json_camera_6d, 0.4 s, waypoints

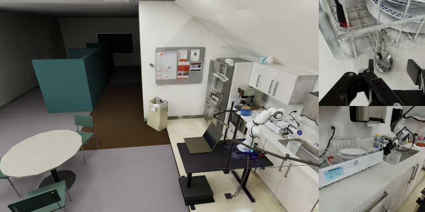R 1933 438 2547, 18 23 96, 97 10 -21, 56. Camera 1689, 0 -90 -43
{"arm": {"position": [1.933, 0.438, 2.547], "rotation": [0.139, -0.969, 0.202, 0.974, 0.097, -0.206], "gripper": 0.056}}

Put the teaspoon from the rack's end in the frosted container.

{"arm": {"position": [1.936, 0.464, 2.592], "rotation": [0.111, -0.971, 0.213, 0.983, 0.076, -0.165], "gripper": 0.055}}
